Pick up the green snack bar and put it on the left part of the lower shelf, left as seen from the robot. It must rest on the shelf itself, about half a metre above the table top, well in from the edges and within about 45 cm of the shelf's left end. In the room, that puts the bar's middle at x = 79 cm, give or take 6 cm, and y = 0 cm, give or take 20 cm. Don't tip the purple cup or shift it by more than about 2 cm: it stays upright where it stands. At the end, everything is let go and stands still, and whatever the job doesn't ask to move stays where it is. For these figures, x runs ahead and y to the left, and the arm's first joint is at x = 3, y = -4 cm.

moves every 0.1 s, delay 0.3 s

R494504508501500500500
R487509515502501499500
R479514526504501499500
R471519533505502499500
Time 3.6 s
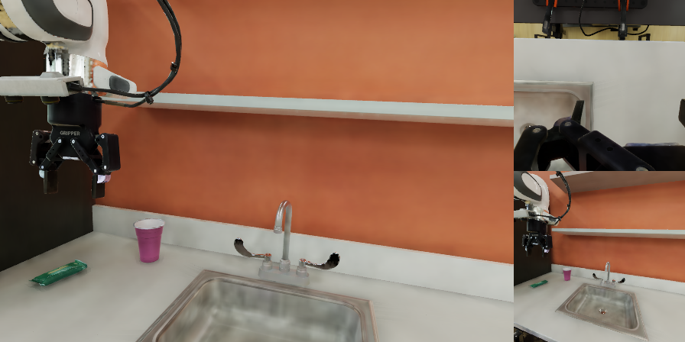C509 R428538373499599489403502524087e413452264

R468521534506503499500
R467522535506504499500
R467523535507504499500
R467523536507504500500
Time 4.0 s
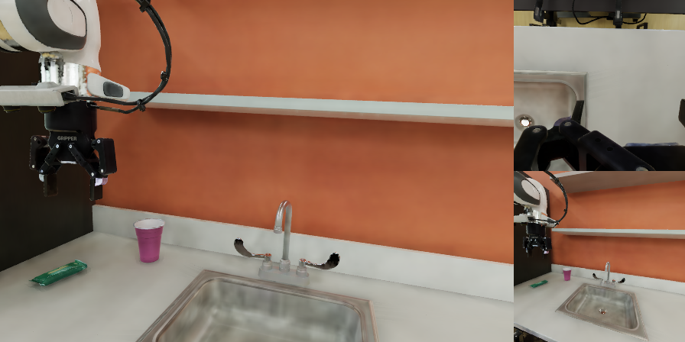C509 R424542380501600493403503524087e413450268

R467524536508504500500
R467524535508504500500
R467524535508505500500
R468525535508505499500
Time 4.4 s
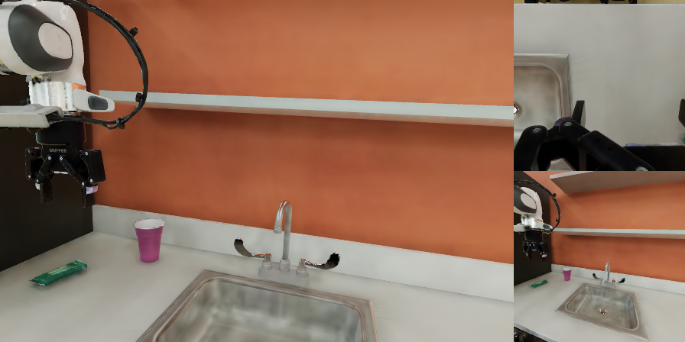C509 R415548390504600500404504526087e413448275

R469525535508504499500
R470525536508504498500
R472525537508504497500
R473525538508504497500
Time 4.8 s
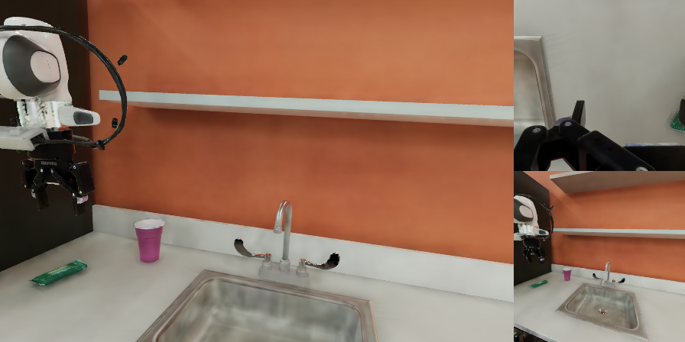C509 R406555400505600509404502529087e413446284

R474526539508504498500
R475527539508504498500
R475528539508504499500
R474529539508504499500
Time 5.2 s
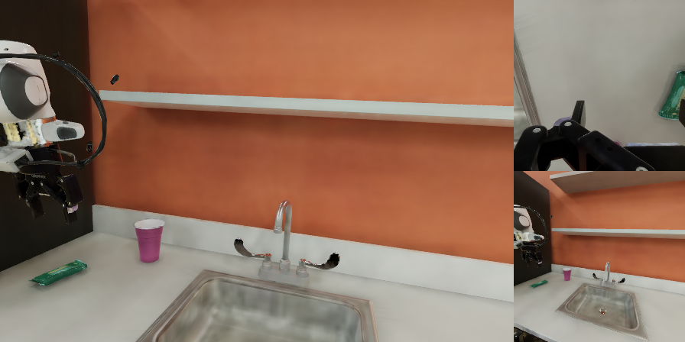C509 R397562409508598517405502532087e413445295

R473530539508504499500
R472531539507504500500
R471532539507504500500
R472533538507504501500
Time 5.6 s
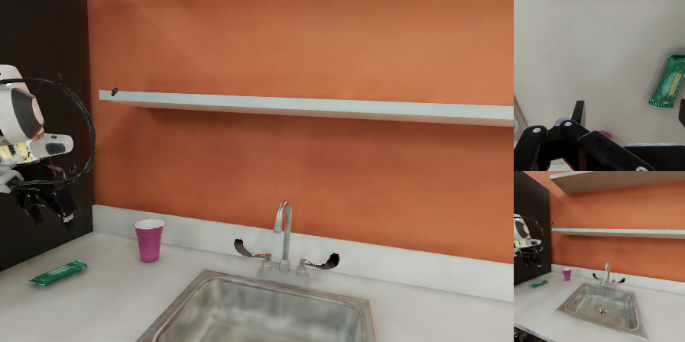C509 R390570419512596525406503535087e414446308

R471535538507504501500
R471535536507503501500
R478526528505503501500
R481524525504503501500
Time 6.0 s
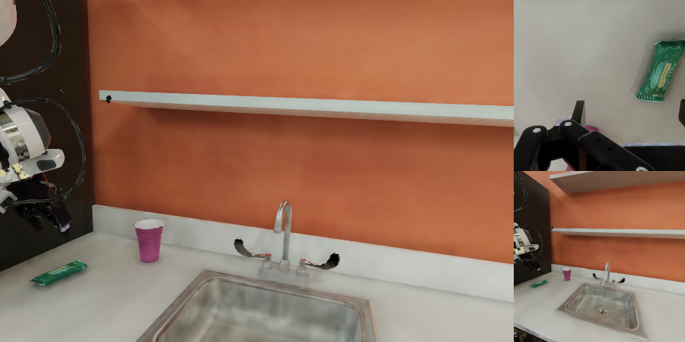C509 R383579428515593532407502537087e417450324

R485520523504502500500
R487518521504502499500
R489517519503502499500
R491515516503502498500
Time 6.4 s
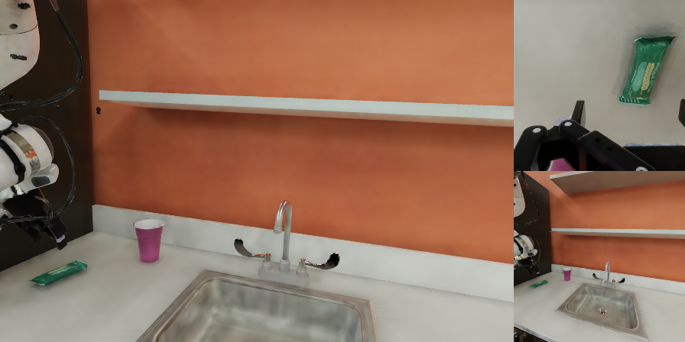C509 R377588435515592536408499539087e418456337

R494512514502502498500
R496510512502502498500
R498508511501502498500
R499508510501502498500
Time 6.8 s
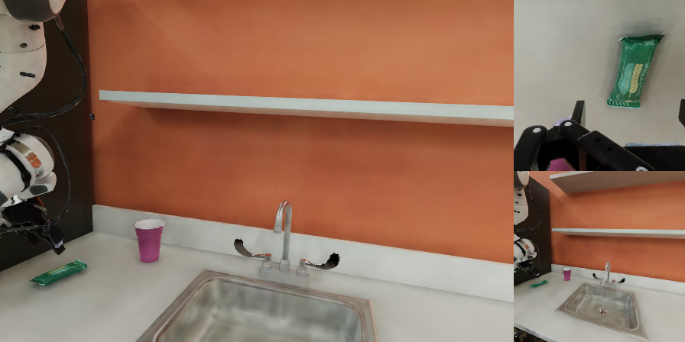C509 R373593439514591538408498539087e417460343

R499508510501502497500
R499507509501501497500
R499505507501501497500
R500503505501501498500
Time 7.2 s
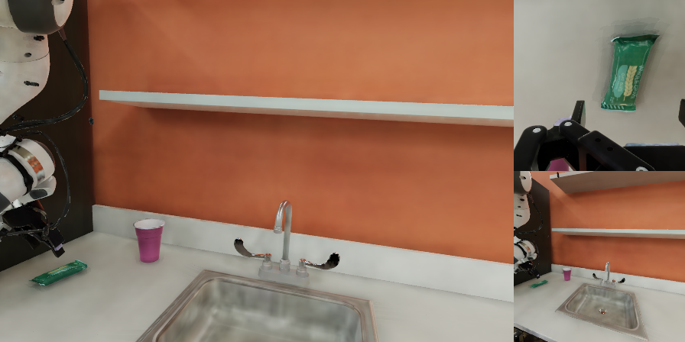C509 R371595441514591538408498540087e416463346

R502501504502502498500
R503500504502502498500
R503500503501501498500
R503500503
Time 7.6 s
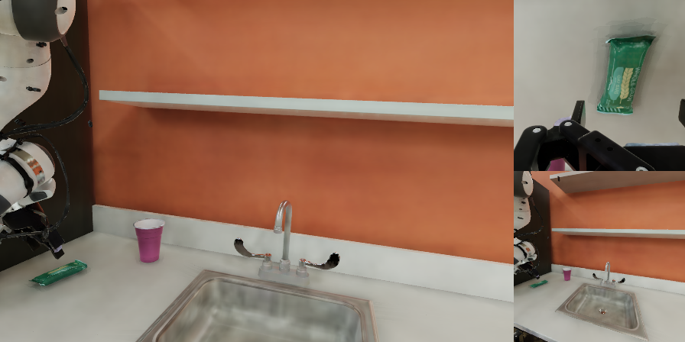C509 R370597442514591538408498539087e416464348

R502500502
R502500502
hold
hold
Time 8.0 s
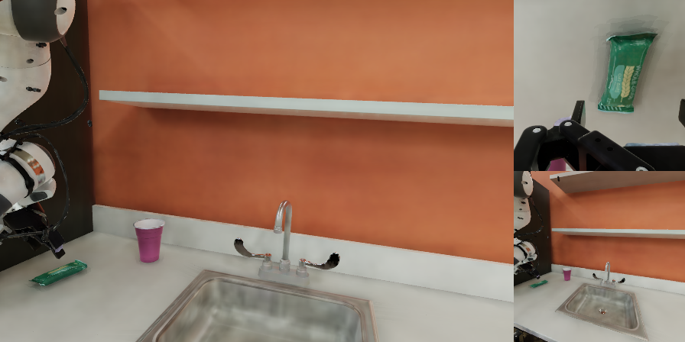C509 R371597443515591539408498540087e416464348

hold
hold
hold
R501508503500501500500
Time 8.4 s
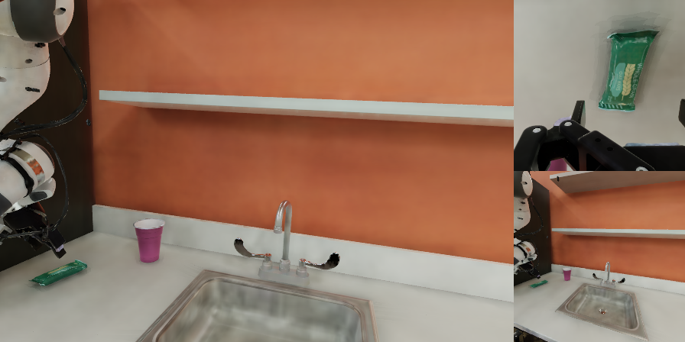C509 R371597443516591539408499540087e415465348

R503517507500503500500
R504525509500503500500
R503528510500503500500
R502526509500503500500
R499518507
R498514506
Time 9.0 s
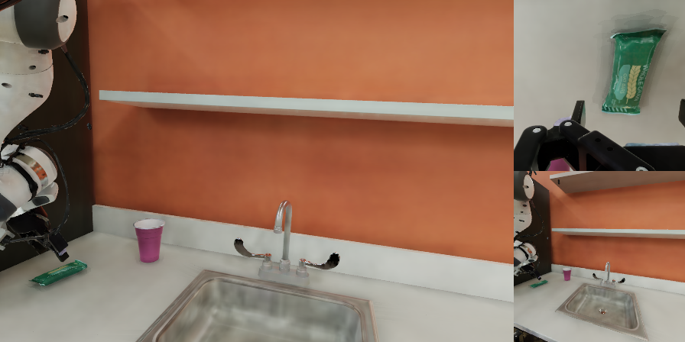C509 R373601445518590539409499542087e415467350

R499511505
R500510505
R500510504
R499507503
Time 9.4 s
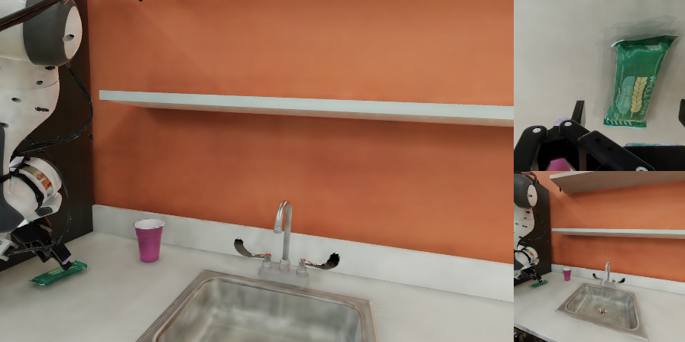C509 R373607446519590538410500544087e414471355

R499508503
R499508503
R498507502
R498505501
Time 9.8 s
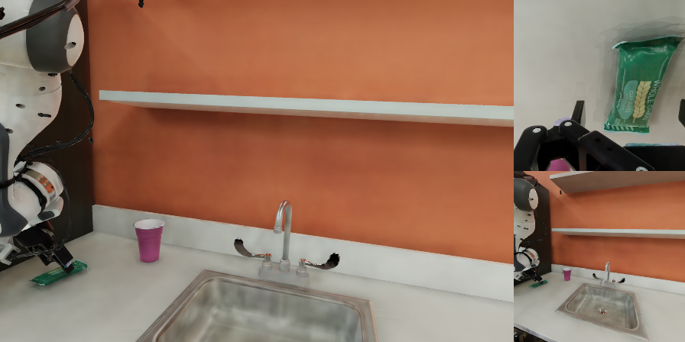C509 R374610448519590538410500545087e414473356

R497503500
R497501500500500502460
R497501500500500502460
R498501500500499502460
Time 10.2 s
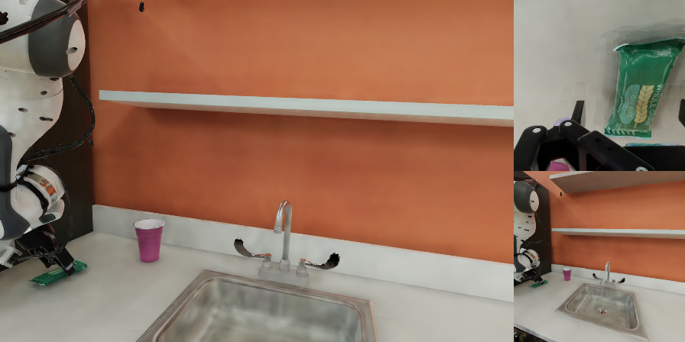C509 R374611448520590538411501545087e413474357

R498501500500499501460
R498501500500499501460
R498501500500499501460
R498500500500499501460
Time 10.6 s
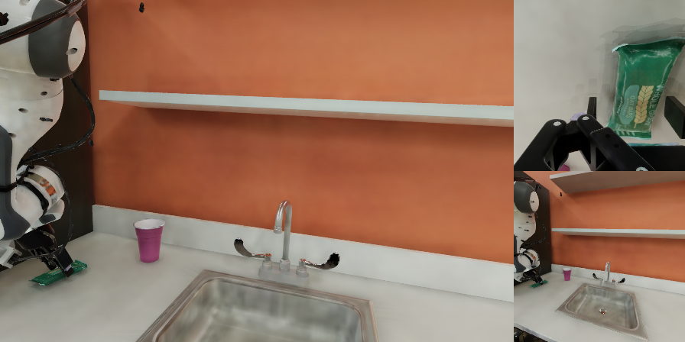C509 R374612448520590538411500545061e413474357

R499500500500500501462
R500501499500500501466
R500501499500500500466
R500501499500500500466
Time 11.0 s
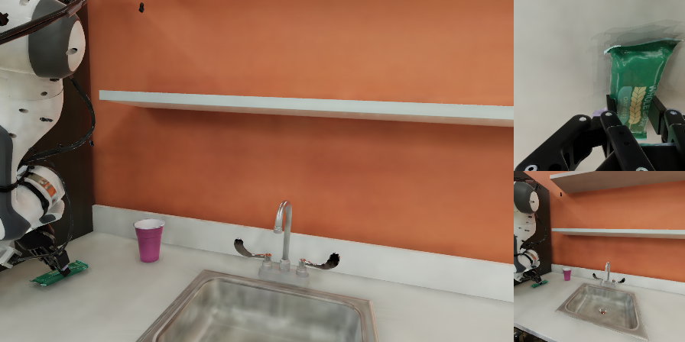C509 R374612448519590539410499544034e413474358

hold
hold
hold
hold
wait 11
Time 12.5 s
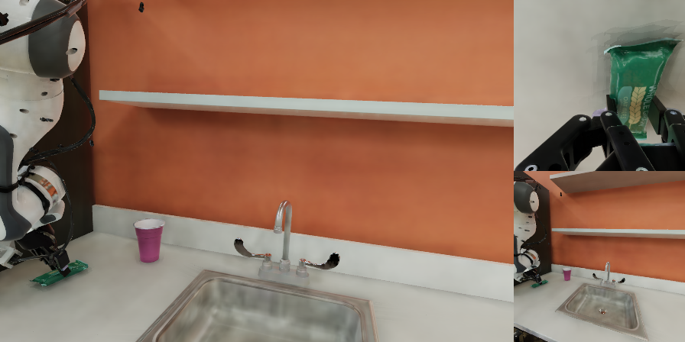C509 R373612448518590539410499544034e414474357

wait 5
R500489498
R500477498
R503454497
R506432497
R516413495
R519427494
R526426489499498496490
R530427485498498496490
R533420483498498497490
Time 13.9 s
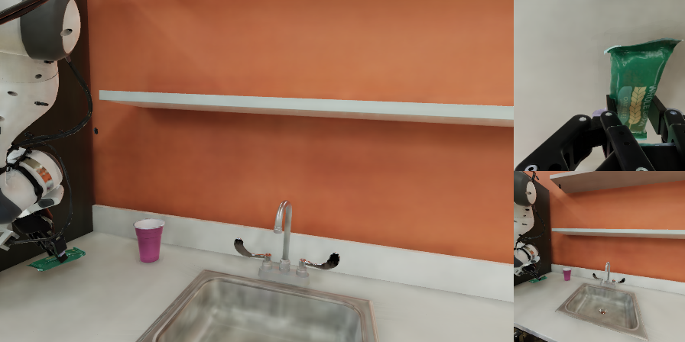C509 R372599449516591539411496546034e415468351

R528436486499498497490
R530433484499498496490
R530431482499498496490
R531422482498498497490
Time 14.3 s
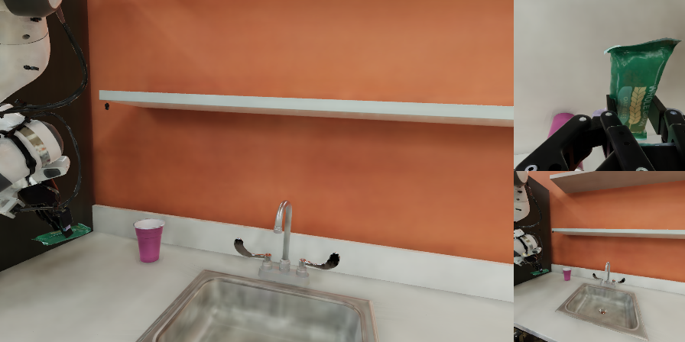C509 R378581448515591539411496545034e417458340

R526437484499498496490
R527434483499498496490
R527432481499498496490
R529424481498498497490
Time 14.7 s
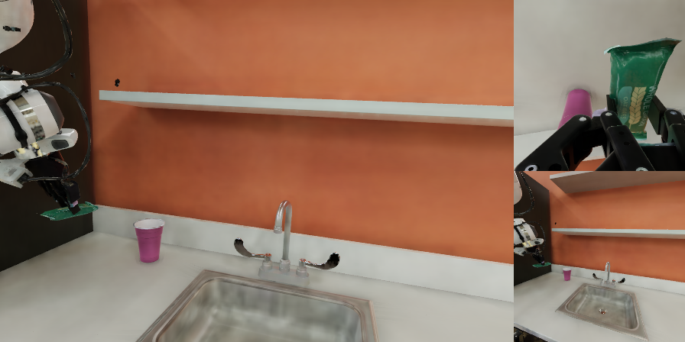C509 R385564446516591538411496546034e418451327

R531417481499497497490
R524436483499497497490
R523435484499497498490
R523434485498497498490
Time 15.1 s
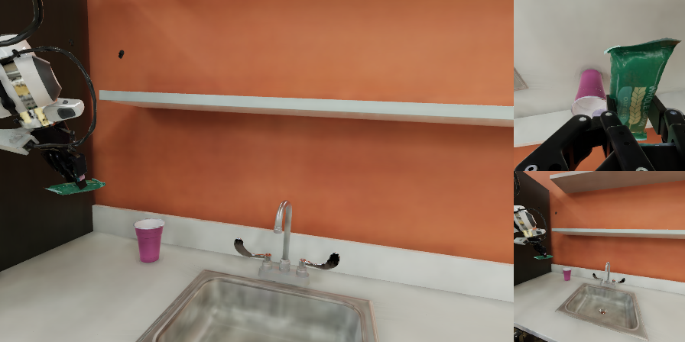C509 R391546443517591538411497546034e416447314

R526426485498497499490
R527417486498496499490
R526414485498496499490
R525414485498496500490
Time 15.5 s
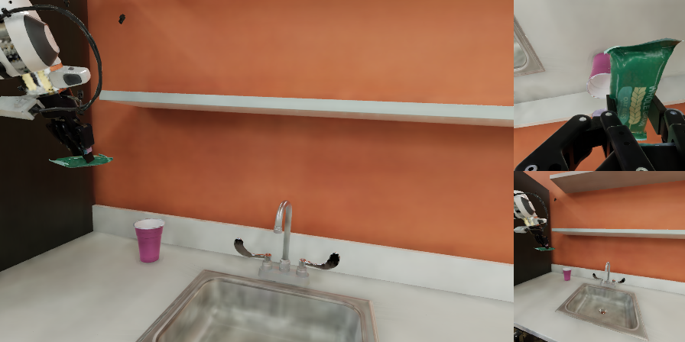C509 R398529440518591538412498547034e414446302

R524416487498496500490
R527420495498495500490
R529423503497495500490
R534432518497495501490
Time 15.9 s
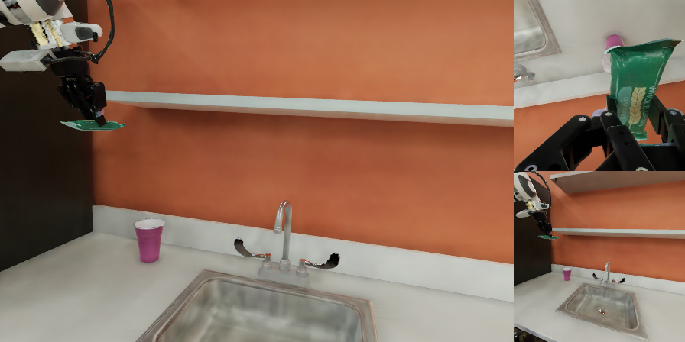C509 R408506437519590539412498547034e414445294

R537439531497495501490
R534456541497495502490
R529470546496495502490
R526479547496495502490
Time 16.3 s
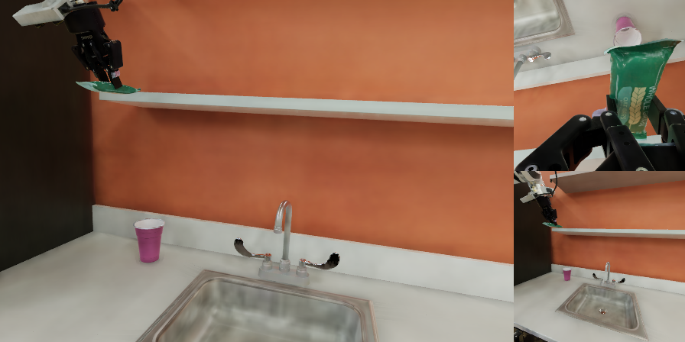C509 R418485438520590539412499548034e415445294

R517484536497495501490
R518486536498495500490
R520487536498495499490
R523487539498495499490
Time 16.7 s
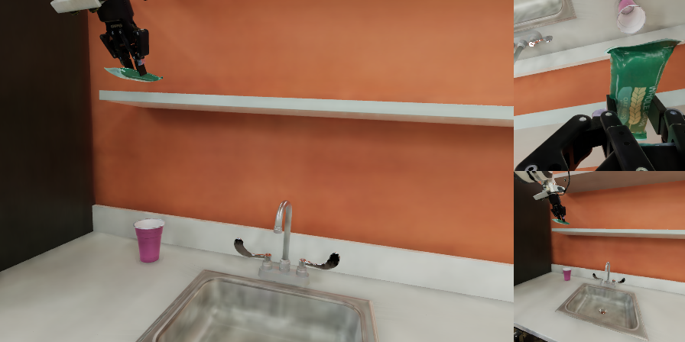C509 R428478450518591538412498547034e419446307

R519488531498495499490
R520491534498496499490
R521493536498496499490
R522494540498496499490
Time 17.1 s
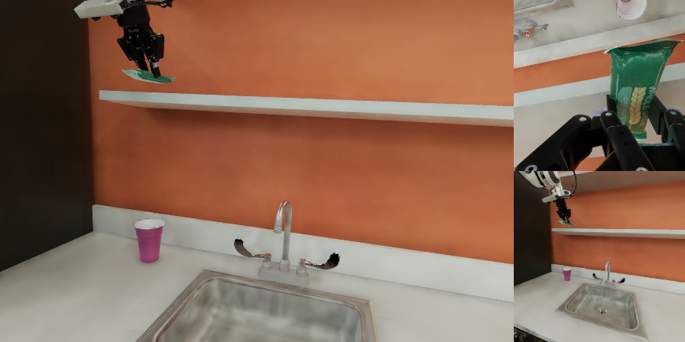C509 R433478460518591538412498547034e422448319

R517494533499495499490
R514497532499495499490
R511499528499495499490
R509498524499496499490
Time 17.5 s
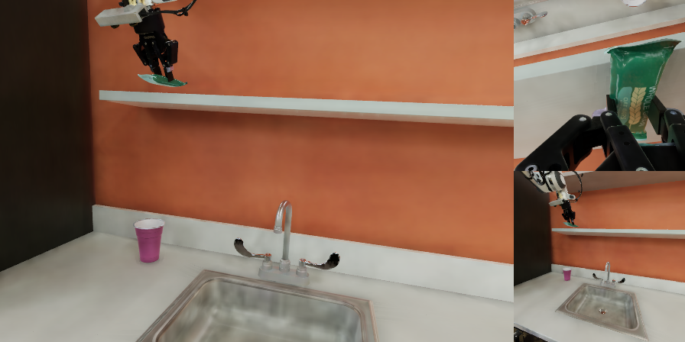C509 R439479470518591537412498547034e425453330

R508498521499496499490
R508496517499496499490
R507493511499496499490
R506492508498496499490
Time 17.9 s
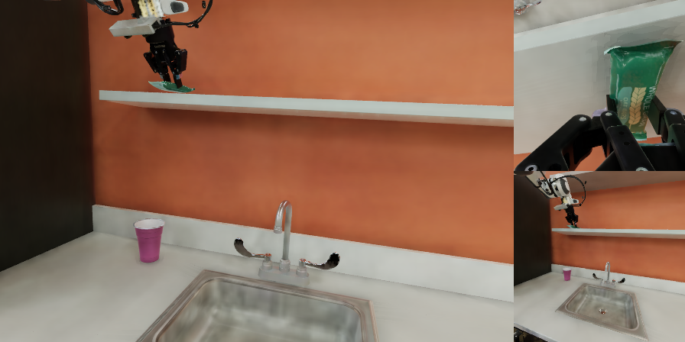C509 R442482479518591538412498547034e428458339

R505492505498496499490
R505493505499496499490
R506494506499496499490
R506495505499496499490
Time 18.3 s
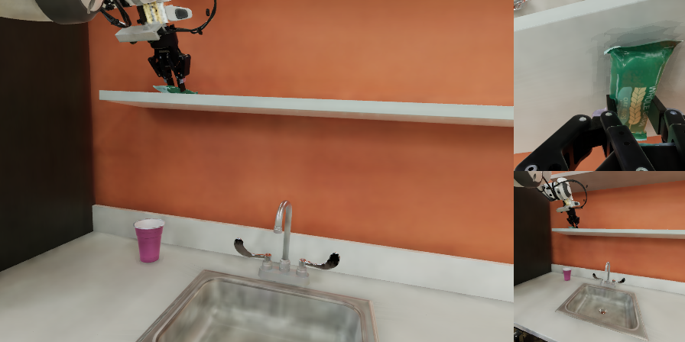C509 R443484483518591537412498547034e428462345

R506495505499496499490
R506495502499496499490
R505495500498496499490
R505495498498496498490
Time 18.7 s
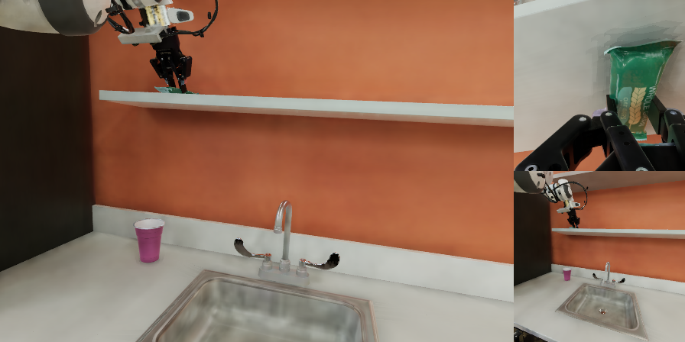C509 R444485486517591538412497547034e428464347

R504495497498496498490
R504495497498496498490
R504495497498496499490
R504494497499497499490
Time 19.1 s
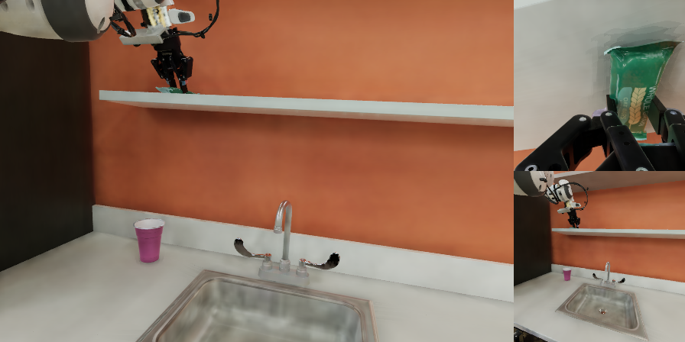C509 R444485487517591538412497547034e429465349

R503494498
R501495499
R500497499
hold
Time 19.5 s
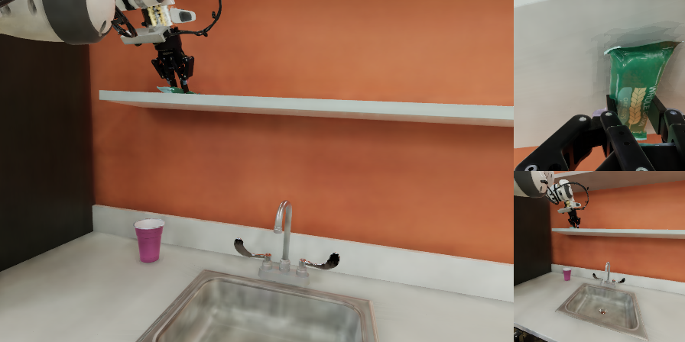C509 R445484486518591537411499545034e429466349

hold
hold
hold
R499503500
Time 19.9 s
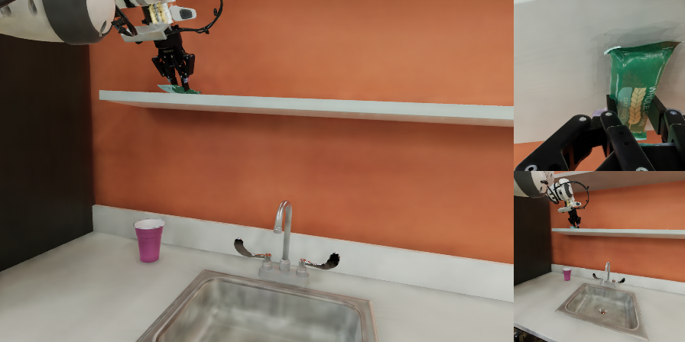C509 R445483486518591537410500544034e429466350

R499505500
R499507500
R499509500
R499510500
R499509500
R500509500
R500511500
R500513499
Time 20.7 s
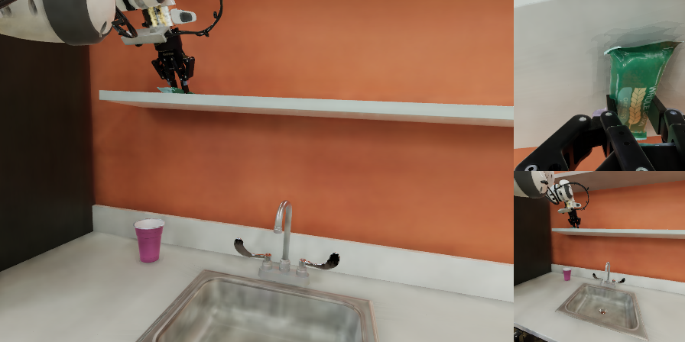C509 R445485486518592536410500544034e429466350

R500515498
R500517497
R500500500500500500490
hold
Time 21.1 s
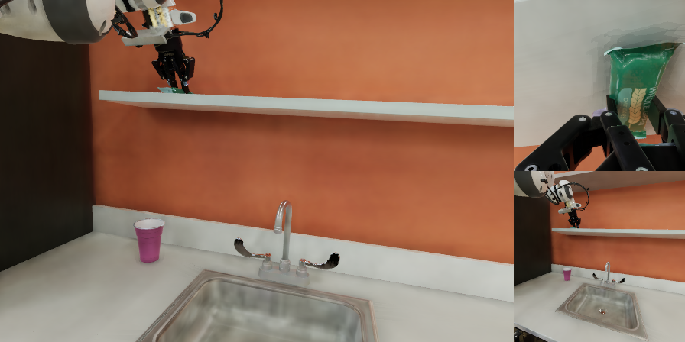C509 R445485487518591537410500543034e429466349

hold
hold
hold
R499500500500500500540
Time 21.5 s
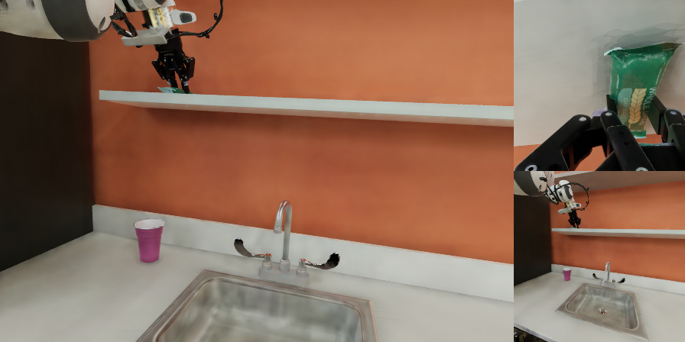C509 R445485487518591538410500543034e429465349

R499500500500500500540
R499500500500500500540
R499499500500500500540
R498492497500500500536
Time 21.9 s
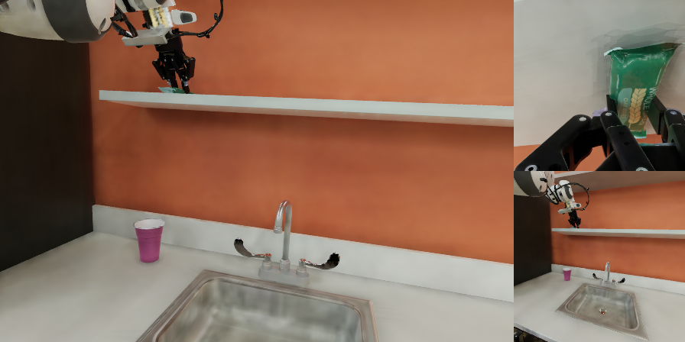C509 R445485487518591538410500543038e429466349

R497485494500500500528
R492471484500500500519
R488459476500500500510
R484454467
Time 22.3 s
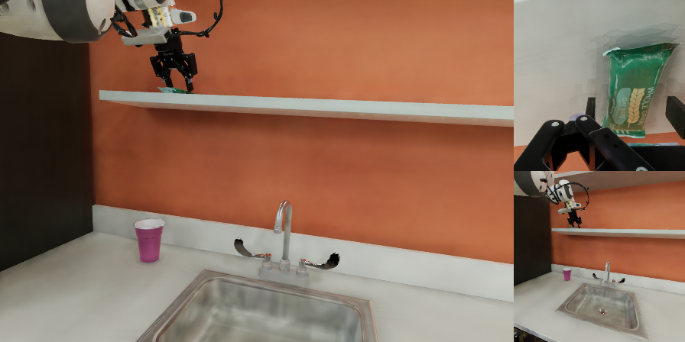C509 R445484486518591537410500543072e429465349

R481452460
R483460461
R485468465
R490484475
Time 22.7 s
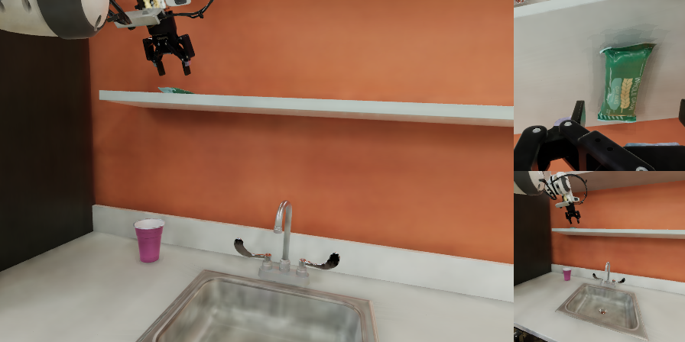C509 R442474481518591538410500543087e427464348

R494496485
R496504491
R497506494
R497505494
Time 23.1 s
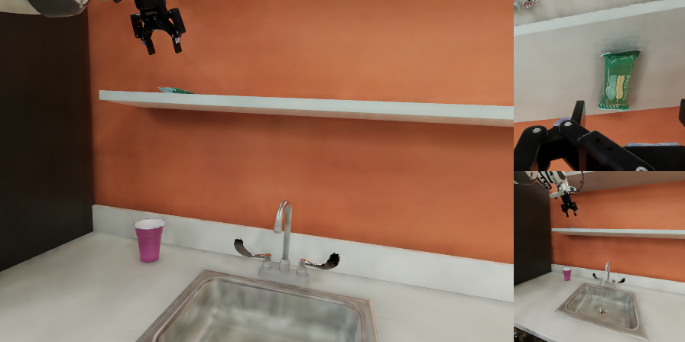C509 R438463473519590538410500543087e425460343

R498504494
R498503494
R500503495
R501502498
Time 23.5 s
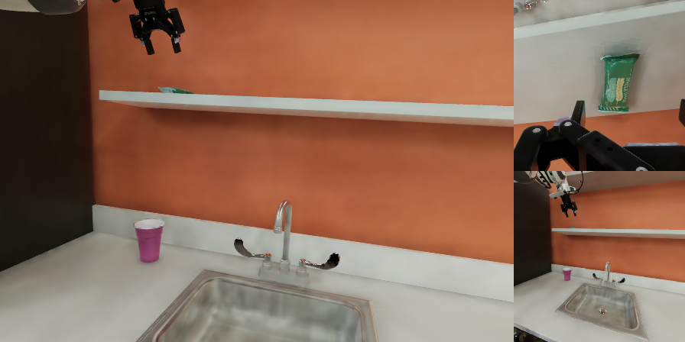C509 R438463472518591538410500543087e425460342

R501502501
R500501503
R499501504
R499500503
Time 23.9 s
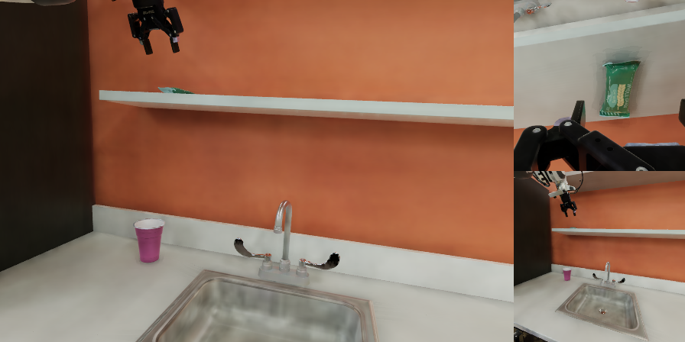C509 R437464470518591537410500543087e425458340

R499499502
R499499502
hold
hold
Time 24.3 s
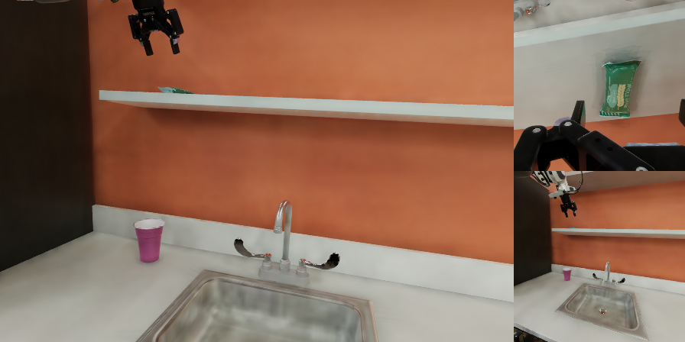C509 R437464470518591537410500544087e425458339

hold
hold
hold
hold
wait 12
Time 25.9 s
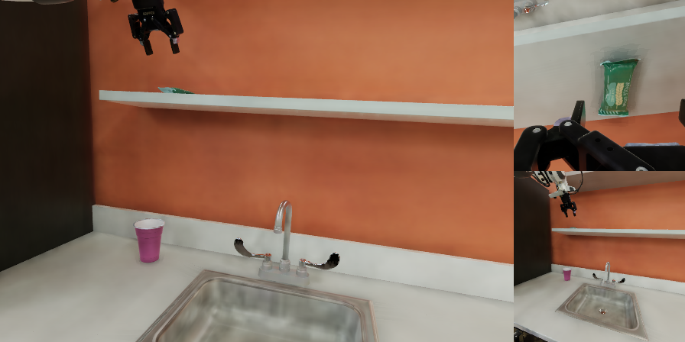C509 R437464471518591538410499543087e425458340

hold
hold
hold
hold
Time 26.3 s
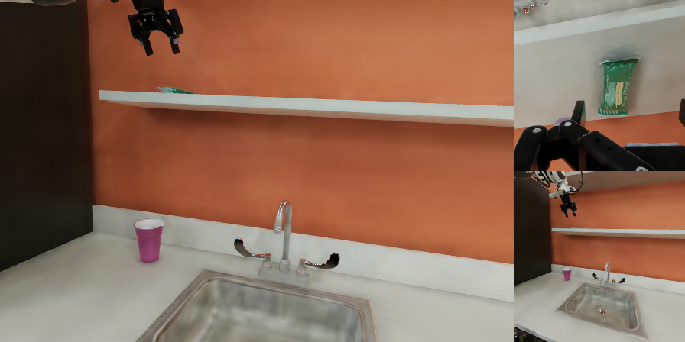C509 R437464471517591538410499543087e425458340

hold
hold
hold
hold
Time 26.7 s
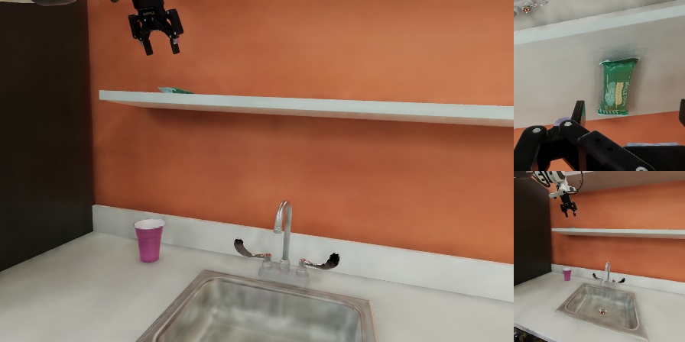C509 R437464471517591538410499543087e425458340

done
